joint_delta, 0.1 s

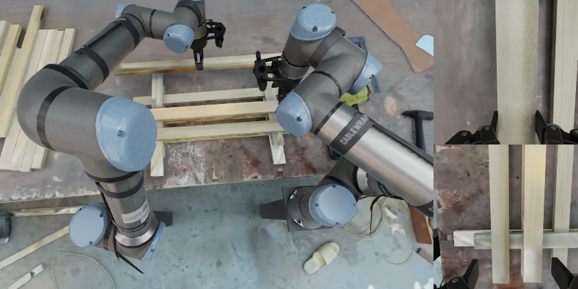R joints -50 -69 -120 -81 90 -50, 344 -239 237, 0 0 -100, 100 0 0, 88. L joints -109 -119 -82 -69 90 71, 592 8 126, 0 0 -100, -100 1 0, 46. Camera -3 -24 895, 30 -1 -95, -8 -100 -1

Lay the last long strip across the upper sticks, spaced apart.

R500500500500500500499 L435549383570500434460
